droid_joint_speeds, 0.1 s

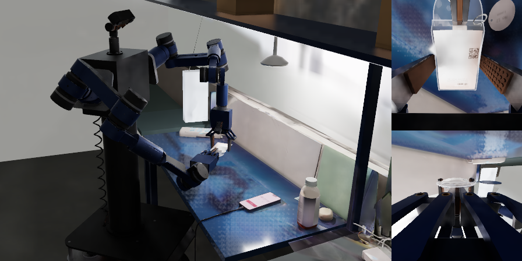R joints -32 55 -70 29 -53 -140, 423 -29 120, 5 100 -2, -100 5 2, 0. L joints -12 86 -63 -106 80 20, 428 31 109, 0 0 -100, -100 6 0, 68. Camera 935 -1677 843, -32 88 -34, 94 34 0

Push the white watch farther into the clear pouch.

[0.00, 0.00, 0.00, 0.00, 0.00, 0.00, 1.00, 0.00, 0.00, 0.00, 0.00, 0.00, 0.00, 0.63]
